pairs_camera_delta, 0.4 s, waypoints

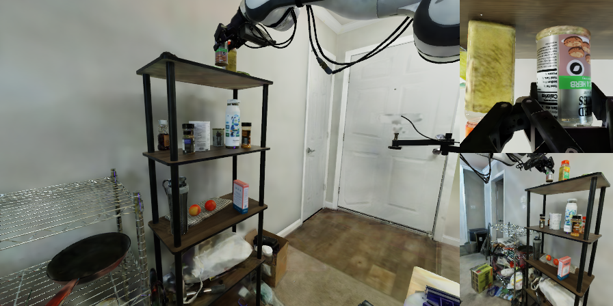R -36 -429 766, -60 30 74, -75 12 -65, 54. Camera 149, 1 -98 -17

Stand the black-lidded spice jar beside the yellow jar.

position x=-31 y=+2 z=+29 rotation rx=-0.3 ry=+0.0 rz=+0.3 grip=-40
